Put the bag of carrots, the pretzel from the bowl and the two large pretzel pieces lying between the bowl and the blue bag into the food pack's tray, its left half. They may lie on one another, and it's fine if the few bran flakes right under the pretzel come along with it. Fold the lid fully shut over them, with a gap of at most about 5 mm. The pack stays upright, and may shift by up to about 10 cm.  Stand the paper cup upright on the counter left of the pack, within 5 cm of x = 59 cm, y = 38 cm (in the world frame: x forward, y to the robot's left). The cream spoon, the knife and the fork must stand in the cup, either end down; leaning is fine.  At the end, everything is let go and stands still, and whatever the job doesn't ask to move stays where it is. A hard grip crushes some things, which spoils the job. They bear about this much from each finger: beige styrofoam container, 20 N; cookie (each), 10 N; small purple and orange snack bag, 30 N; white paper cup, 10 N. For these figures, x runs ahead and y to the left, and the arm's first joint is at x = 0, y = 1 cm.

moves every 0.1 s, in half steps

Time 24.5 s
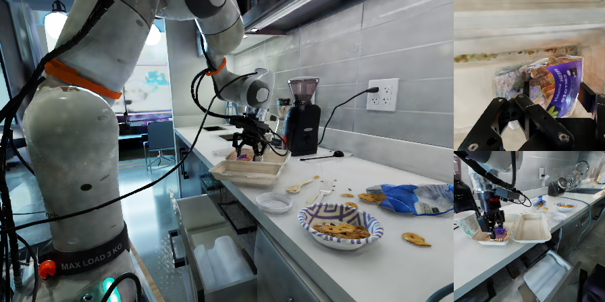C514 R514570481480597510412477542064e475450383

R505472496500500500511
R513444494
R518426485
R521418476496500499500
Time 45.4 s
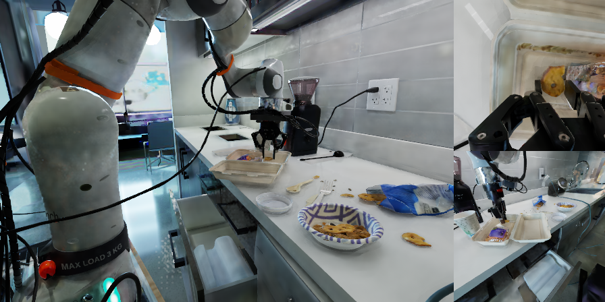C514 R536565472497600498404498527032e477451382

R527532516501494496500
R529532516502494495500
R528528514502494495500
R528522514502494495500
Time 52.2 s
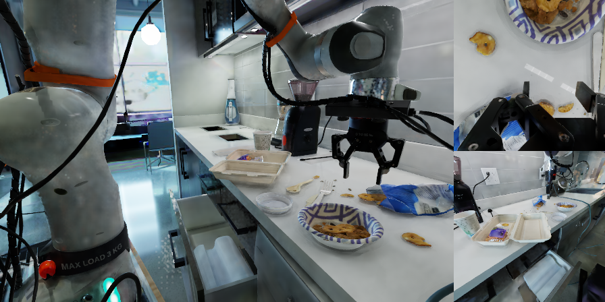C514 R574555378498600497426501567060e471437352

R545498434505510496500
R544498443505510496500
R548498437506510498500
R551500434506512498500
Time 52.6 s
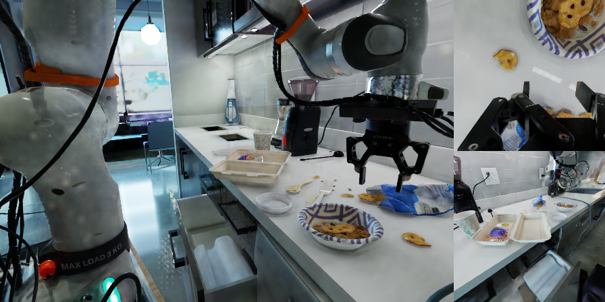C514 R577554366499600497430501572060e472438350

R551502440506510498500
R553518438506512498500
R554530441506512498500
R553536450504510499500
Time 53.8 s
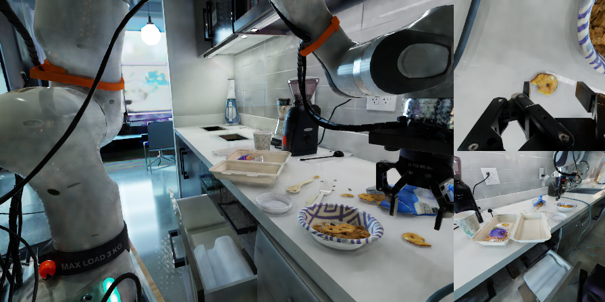C514 R583565350499600498437501577060e480442347

R531530504
R531532504
R529528505
R529522505
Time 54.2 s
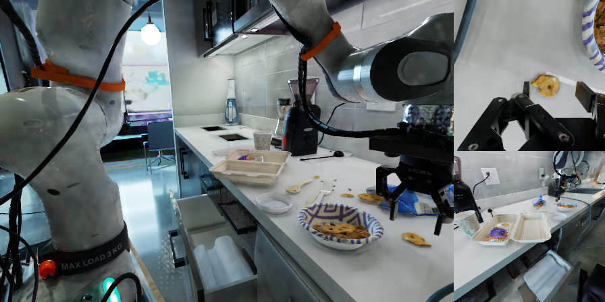C514 R583567350499600498437501577060e481443347

R529516505
R529512505
R529510505
R529510505
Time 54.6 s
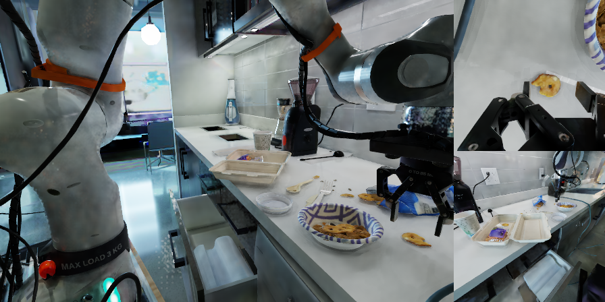C514 R584568350499600499437501577060e482443347

R525510504
R518510502
R511506501
R504502501
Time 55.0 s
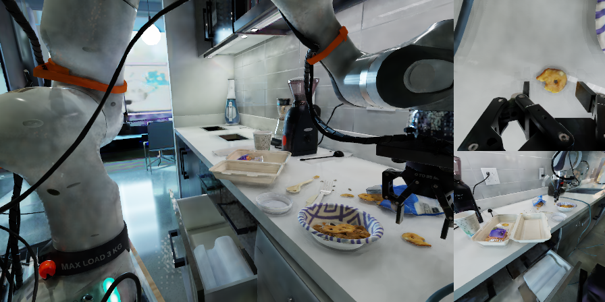C514 R587569351500600500436500577060e484445347

hold
R496496501
R496496501
R494496502
R494498502
R494498502
R494498502
R494498502
R494498502
R494498502
R494498500
R496498499
R496498499
R496498499
R496498499
R496498499
R496498499
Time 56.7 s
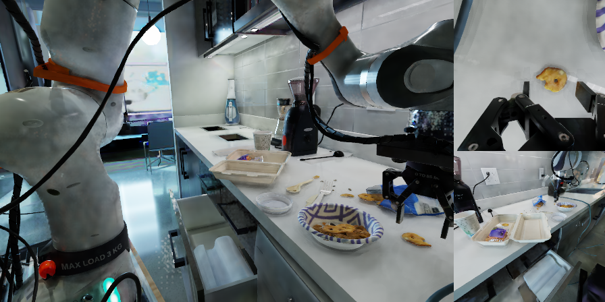C514 R587569351500600500436500577059e484445347

hold
hold
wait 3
R499506498
R499512498
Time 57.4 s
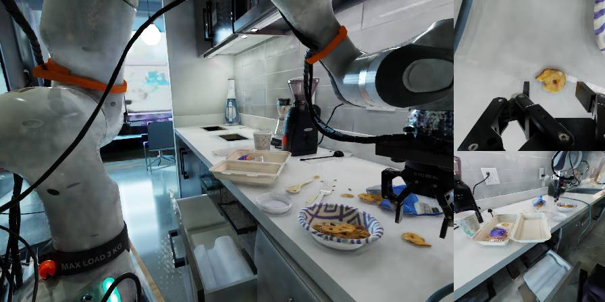C514 R586569351500600500436500577059e484444347

R499514498
R501518497
R504522499
R506522498
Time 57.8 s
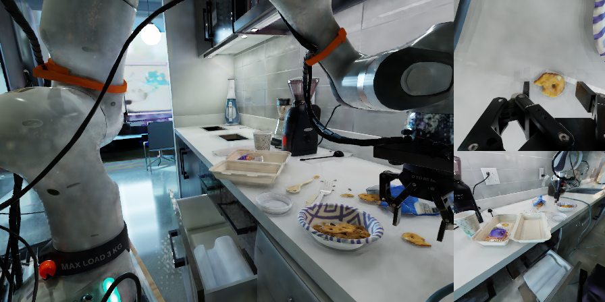C514 R585570351499600500437500577059e484444347

R508526499
R510528499
R511530501
R513528500
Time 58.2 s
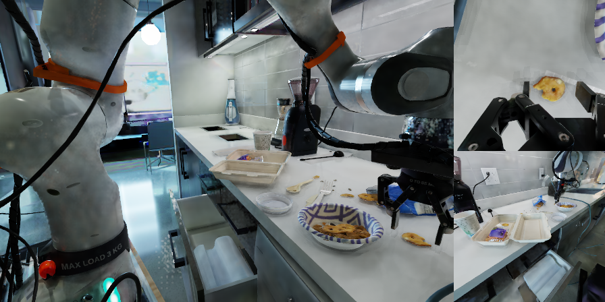C514 R585572350499600500437500577059e484445347

R513526500
R515524499
R515524501
R515524501
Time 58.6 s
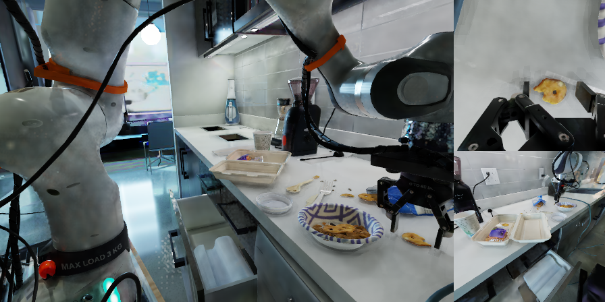C514 R584574350499600500437500577059e485445347

R513524502
R513524502
R513524502
R515524501
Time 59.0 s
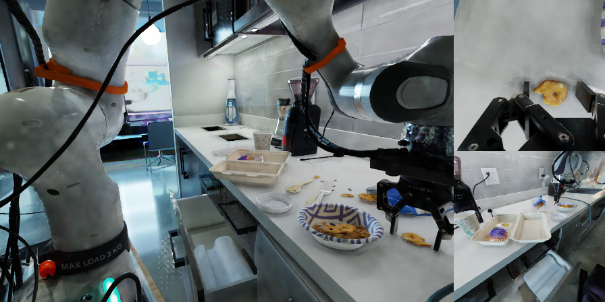C514 R584575350499600500437500577059e485446347

R515524499
R515522499
R515520501
R500500500
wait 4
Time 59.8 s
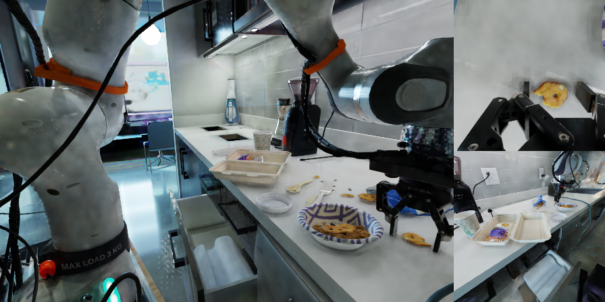C514 R584576350499600500437500577059e485446347

hold
hold
hold
hold
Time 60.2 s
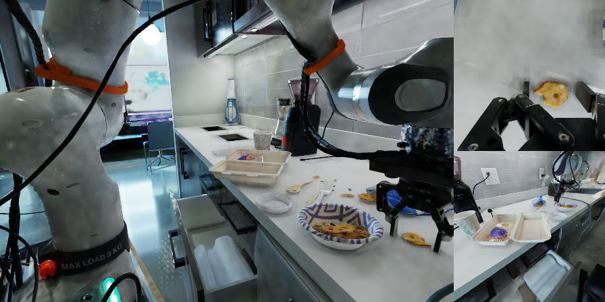C514 R584576350500600500437500577059e485446347

R506496500501500502490
R513492502501500502490
R513492500501500502493
R511498501
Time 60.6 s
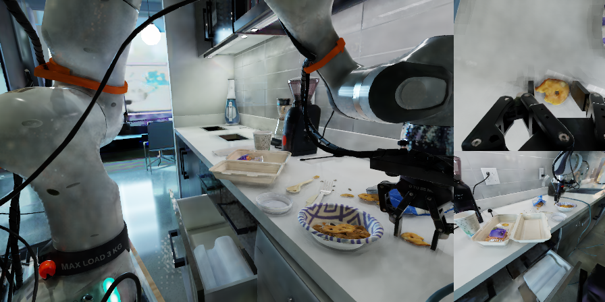C514 R585575350501600500437500577049e485445347

R511498501499500503495
R509498501499500503494
R509498501499500503495
R508500499
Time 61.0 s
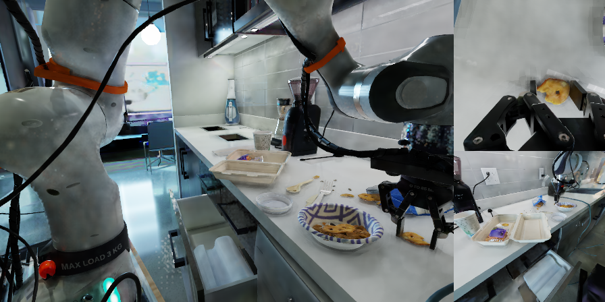C514 R585574350501600500437501577044e485445347

R506500500
R504502501
R502504499
R502506499
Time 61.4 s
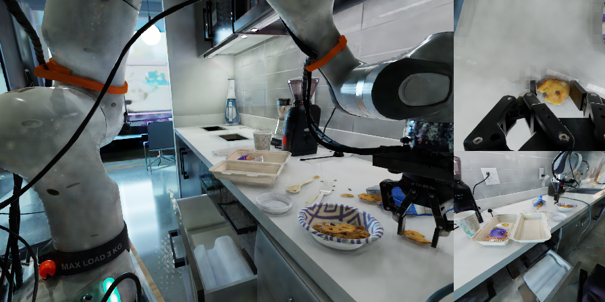C514 R586574350500600500437500577044e485446347

R502508499
R502506499
R502504499
hold
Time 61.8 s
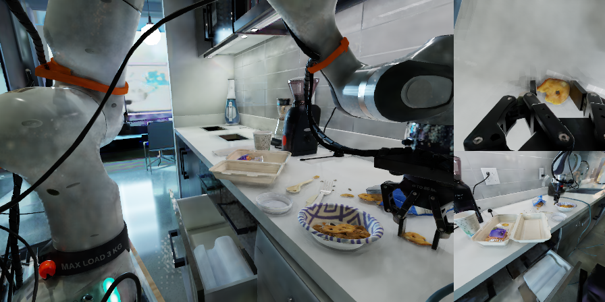C514 R586575350500600500437500577044e486446347

hold
hold
R497500499500500500505
R497500499500500500505
hold
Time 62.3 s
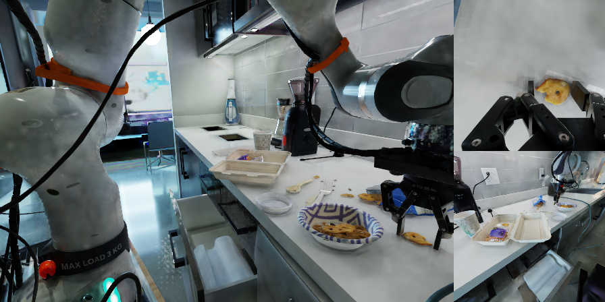C514 R586575351499600500437500577049e486446347

hold
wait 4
R499500498500500500494
R499500498500500500494
hold
